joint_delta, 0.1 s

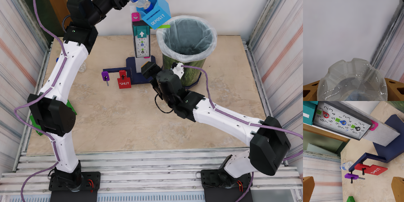R joints 48 83 60 -1 23 74, 349 -17 264, 86 37 -37, -14 -52 -84, 86. L joints -16 112 120 5 25 -32, 526 71 522, 73 -66 19, -67 -62 41, 55. Camera -168 -5 967, 49 0 -87, -2 -100 -1

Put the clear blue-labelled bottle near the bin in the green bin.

R500500500500500500499 L485493461554472516497
